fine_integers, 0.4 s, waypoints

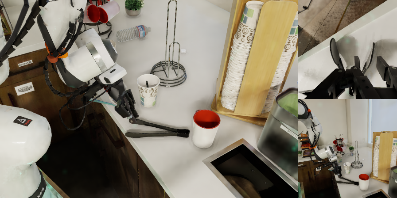R 436 27 38, 9 -52 -85, 84 50 -22, 34. Camera -74 -494 768, 56 50 -66, 66 -75 0
43555,2669,3803,12848,24144,-6213,3381

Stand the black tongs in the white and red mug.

44328,2137,2206,12928,24021,-6125,3431
